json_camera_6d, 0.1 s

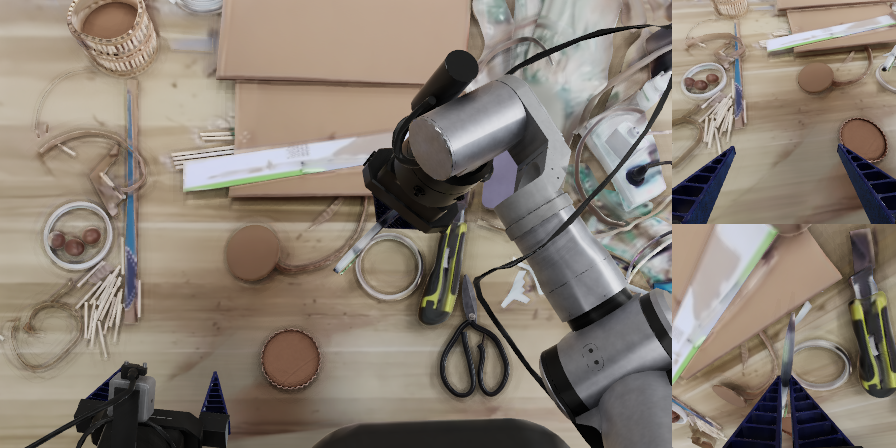R 63 -6 1109, -24 26 93, 79 61 3, 10. L -195 176 1021, 10 -61 79, 99 10 -5, 103. Camera 1136, 0 -26 -97
{"right": {"position": [0.063, -0.006, 1.109], "rotation": [0.562, -0.747, 0.356, 0.791, 0.611, 0.031], "gripper": 0.010}, "left": {"position": [-0.195, 0.176, 1.021], "rotation": [0.046, -0.786, -0.617, 0.994, 0.096, -0.047], "gripper": 0.103}}

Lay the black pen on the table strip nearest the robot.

{"right": {"position": [0.056, 0.022, 1.101], "rotation": [0.467, -0.807, 0.362, 0.859, 0.511, 0.032], "gripper": 0.000}, "left": {"position": [-0.195, 0.176, 1.021], "rotation": [0.046, -0.786, -0.617, 0.994, 0.096, -0.047], "gripper": 0.103}}
